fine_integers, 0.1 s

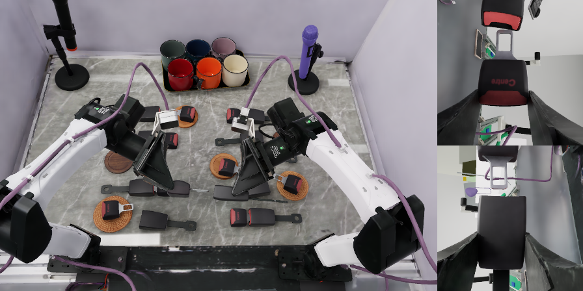R 115 -63 288, -42 89 -18, 34 -4 -94, 49. L 115 78 291, -40 -91 -11, -21 -3 98, 51. Camera -165 12 963, 49 -4 -87, 2 -100 6
11531,-6268,28792,-16393,-6353,1126,4886,11536,7789,29098,16134,-4956,-1705,5054

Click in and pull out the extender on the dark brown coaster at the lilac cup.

10291,-6759,30627,-15831,-5028,2576,488,10719,6989,30645,15739,-4803,-2490,834
